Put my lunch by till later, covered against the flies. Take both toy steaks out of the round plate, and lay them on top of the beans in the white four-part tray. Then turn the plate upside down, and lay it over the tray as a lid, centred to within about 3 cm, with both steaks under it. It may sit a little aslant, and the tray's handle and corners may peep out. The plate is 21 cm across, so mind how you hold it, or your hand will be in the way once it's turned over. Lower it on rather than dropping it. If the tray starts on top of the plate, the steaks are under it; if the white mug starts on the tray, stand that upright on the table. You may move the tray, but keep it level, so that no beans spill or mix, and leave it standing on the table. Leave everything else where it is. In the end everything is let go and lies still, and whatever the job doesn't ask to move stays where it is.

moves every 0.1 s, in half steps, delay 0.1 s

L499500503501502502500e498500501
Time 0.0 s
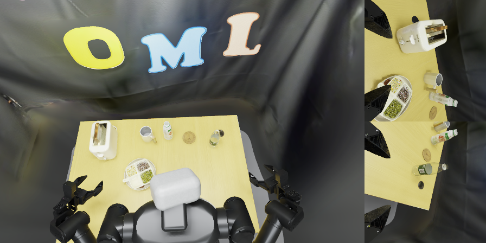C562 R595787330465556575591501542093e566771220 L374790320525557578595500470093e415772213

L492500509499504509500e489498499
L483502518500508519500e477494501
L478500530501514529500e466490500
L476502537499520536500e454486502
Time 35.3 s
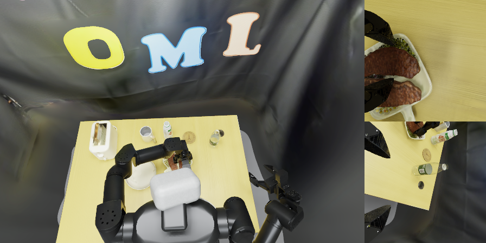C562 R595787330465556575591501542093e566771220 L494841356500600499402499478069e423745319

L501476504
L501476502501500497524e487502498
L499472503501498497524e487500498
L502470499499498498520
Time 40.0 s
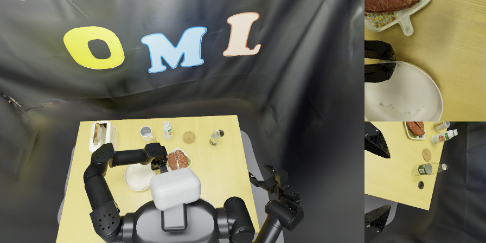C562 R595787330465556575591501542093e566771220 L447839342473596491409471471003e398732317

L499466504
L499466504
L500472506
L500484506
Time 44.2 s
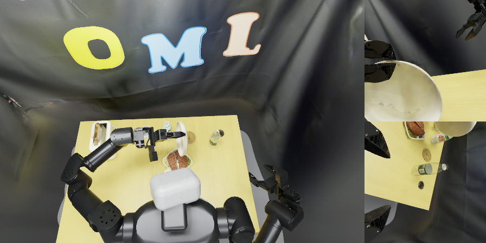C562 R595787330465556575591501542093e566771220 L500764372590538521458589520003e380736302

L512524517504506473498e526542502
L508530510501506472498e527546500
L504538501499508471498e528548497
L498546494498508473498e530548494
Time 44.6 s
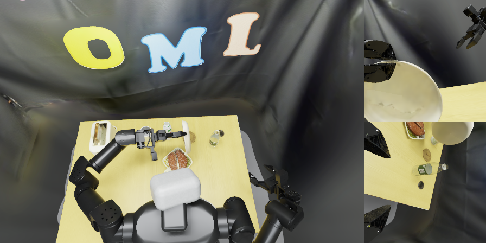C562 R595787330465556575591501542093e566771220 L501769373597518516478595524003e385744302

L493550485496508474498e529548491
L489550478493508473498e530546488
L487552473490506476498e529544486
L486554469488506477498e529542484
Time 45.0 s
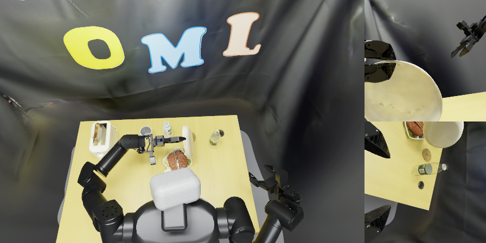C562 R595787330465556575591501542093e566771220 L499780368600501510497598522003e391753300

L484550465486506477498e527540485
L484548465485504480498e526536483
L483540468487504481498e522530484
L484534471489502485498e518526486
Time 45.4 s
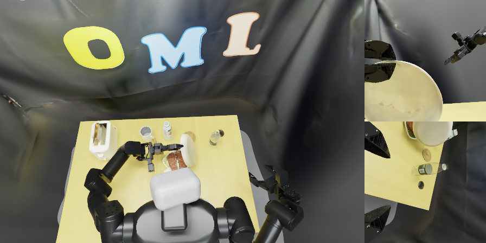C562 R595787330465556575591501542093e566771220 L495789360599486506513598513003e395760297

L488528477490502489498e515520487
L492520482491502490498e511516490
L497510490494500494498e509510495
Le503504497
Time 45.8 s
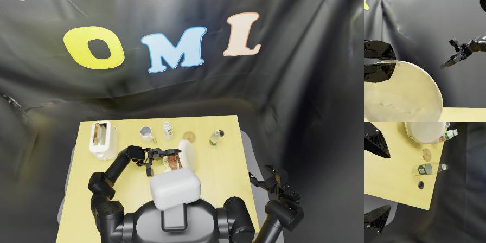C562 R595787330465556575591501542093e566771220 L493793357598481506519598507003e398763295

hold
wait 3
L500510500
L500522500
L500532500503500501498
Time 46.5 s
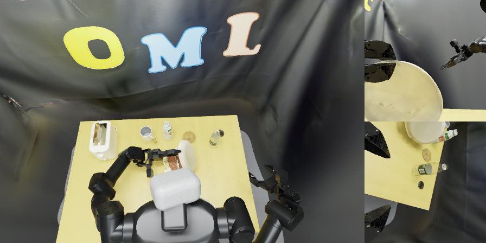C562 R595787330465556575591501542093e566771220 L493795356598480506520598507003e399764295

L501530502
L502522499
L502516499
L501512502
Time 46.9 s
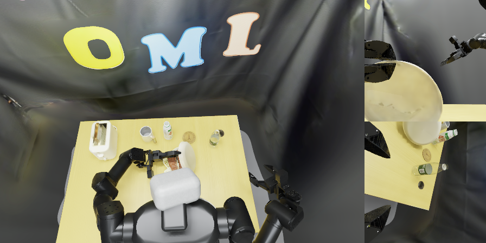C562 R595787330465556575591501542093e566771220 L493800356598480506520598508003e402764296

L503508501500500500514
L503502501502500499507
L500500500502500499505
L499504498
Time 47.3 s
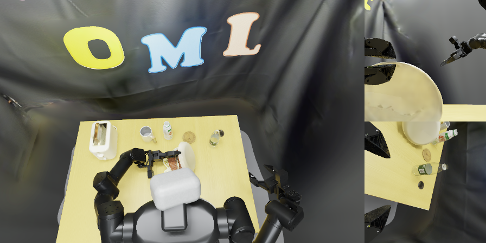C562 R595787330465556575591501542093e566771220 L493800357598479506520597509009e402764296

L499504498
L501504497
L497504499495502510505
L496502499491504518505
L490492501489504518510
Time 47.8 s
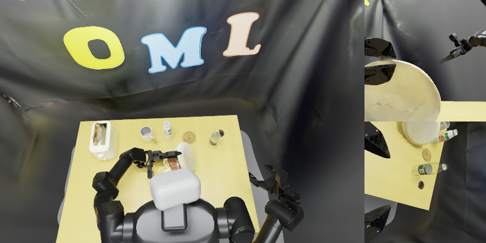C562 R595787330465556575591501542093e566771220 L493802356599486505514599505012e401763296

L490492501489504518508
L488498502494502525513
L484504503499500534510
L479506501500500534514
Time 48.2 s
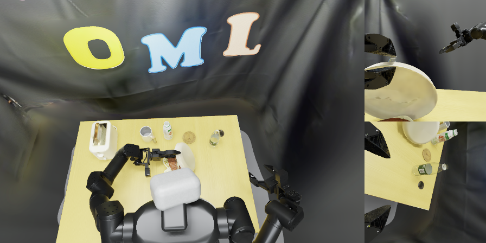C562 R595787330465556575591501542093e566771220 L491803357600506505494600499025e395761295

L476510497499502530510
L476514497500502519518
L477514499501500510514
L477518499501500508510
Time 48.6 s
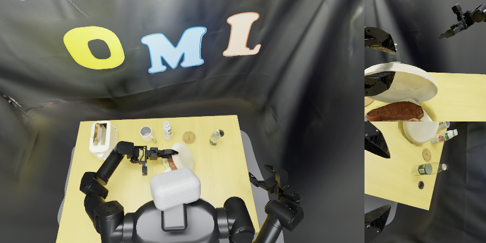C562 R595787330465556575591501542093e566771220 L486806356598521504479598499042e390758294

L476520497499500509500
L476522497499500509500
L479520499501500508500
L481520500500500506510
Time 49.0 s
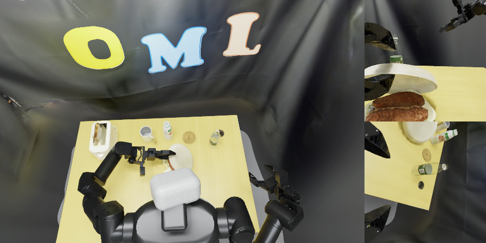C562 R595787330465556575591501542093e566771220 L482810356596527504473596499046e389757293

L481522500499500504510
L481524500499500503508
L481526500499500503500
L484524501499500504500
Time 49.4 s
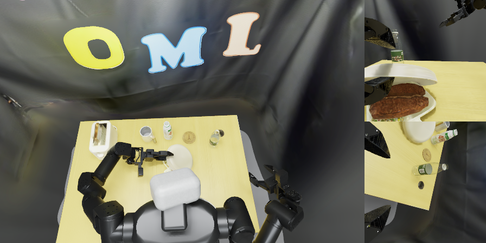C562 R595787330465556575591501542093e566771220 L478815356596529504471596499055e389757294

L485524501
L489516499
L489518499501500502511
L488522502501500502511
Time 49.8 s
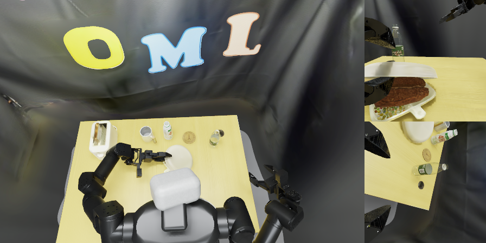C562 R595787330465556575591501542093e566771220 L476819355595531504469595499057e389757294

L488524502499500503509
L490522501499498504500
L490520501
L489520499
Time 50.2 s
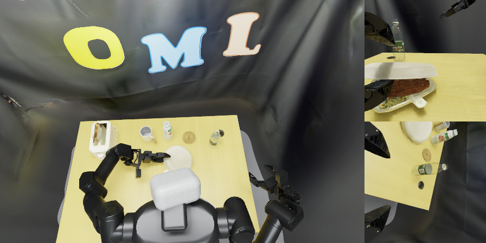C562 R595787330465556575591501542093e566771220 L474824355594533504467595499066e390757295

L489520499
L492514502501500502500
L494512502
L495510504
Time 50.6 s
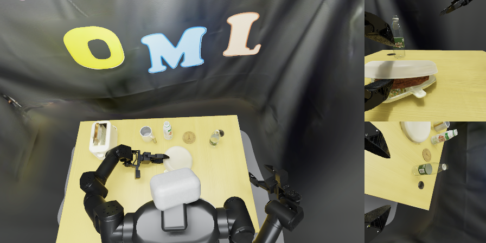C562 R595787330465556575591501542093e566771220 L472827355594534504466594499066e391758295

L496512501499500503500
L497510503
L498508501
L497508499
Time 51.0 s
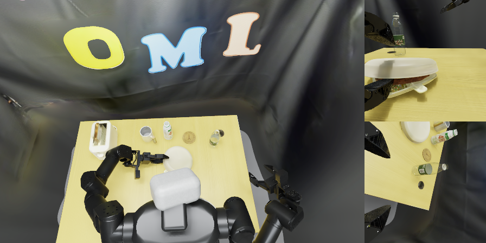C562 R595787330465556575591501542093e566771220 L471829355594535504465594498066e392758296

L498508501
L499506503501500502500
L499506503
L499504503
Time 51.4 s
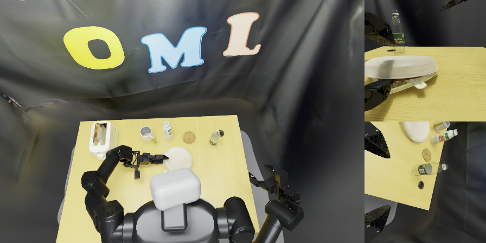C562 R595787330465556575591501542093e566771220 L470831355593536504464593498066e392758296

L499506503
L497508503501500502500
L496508501
L496506501
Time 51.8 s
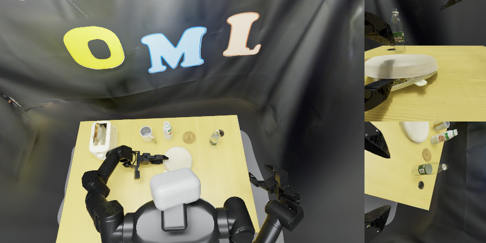C562 R595787330465556575591501542093e566771220 L470832355593536504464593498066e393758296

L498506501
L499506503501500502500
L501504502
hold
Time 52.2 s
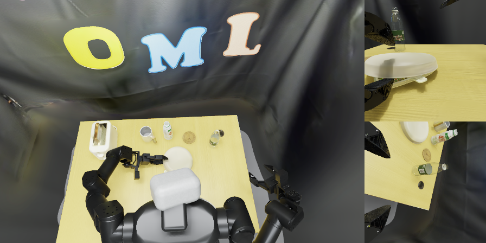C562 R595787330465556575591501542093e566771220 L469834355593537504463593498066e393758296

hold
hold
L489498499500500500509
L477498499500500500509
L466498500500500500507
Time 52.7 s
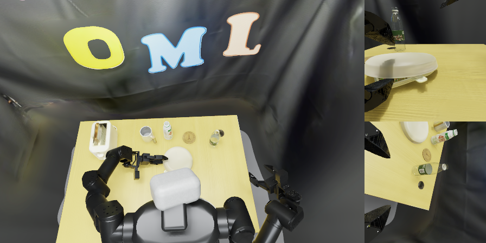C562 R595787330465556575591501542093e566771220 L468833355593537504463593499072e393758296

L464500499
L466500499
L472502499
L479492499499500503518
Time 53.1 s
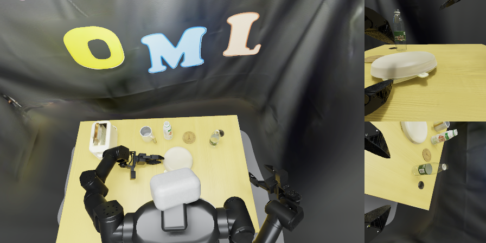C562 R595787330465556575591501542093e566771220 L462833355593536504464593499075e391756296

L480482498499500503518
L479472501500500500515
L479472501500500500507
L481474500
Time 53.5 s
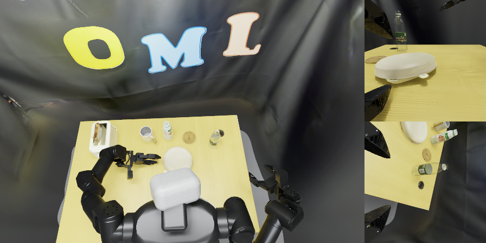C562 R595787330465556575591501542093e566771220 L459829355593537503463593498093e388754295

L481472500
L481472500
L482474502
L488486502
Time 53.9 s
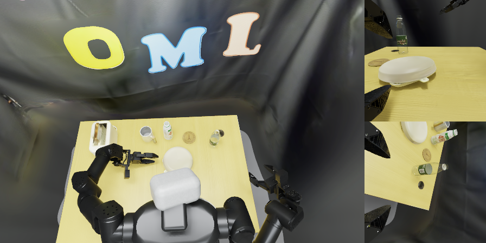C562 R595787330465556575591501542093e566771220 L456824355593537503463593498093e385752294

L494494502
hold
hold
hold
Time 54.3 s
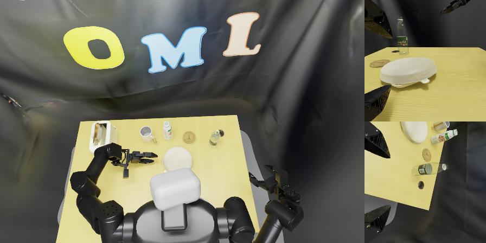C562 R595787330465556575591501542093e566771220 L455823355593537504463593498093e384752294

hold
hold
hold
hold
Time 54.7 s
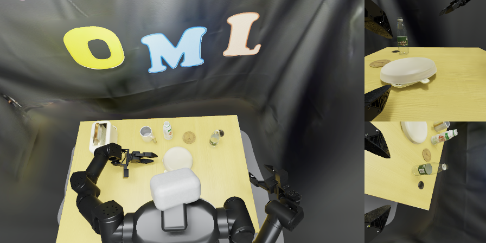C562 R595787330465556575591501542093e566771220 L455823355593537504463593498093e384751294

hold
hold
hold
hold
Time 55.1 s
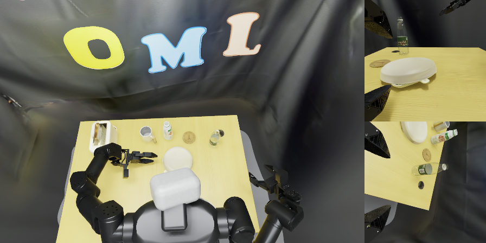C562 R595787330465556575591501542093e566771220 L455823355593537504463593498093e384751294

hold
hold
hold
hold
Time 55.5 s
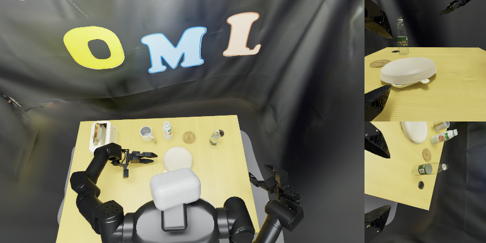C562 R595787330465556575591501542093e566771220 L455823355593537504463593498093e384751294

done
